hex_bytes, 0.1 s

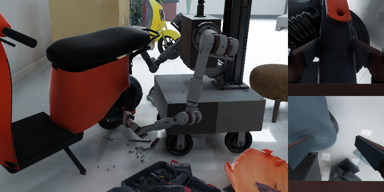R -102 634 2233, 1 100 1, -10 -1 99, 78. L -146 830 1935, -29 13 95, -15 97 -18, 62. Camera 1016, 0 34 94, 100 0 0

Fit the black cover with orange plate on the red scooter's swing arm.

80080080080080080000B8008008007FD8037E7007
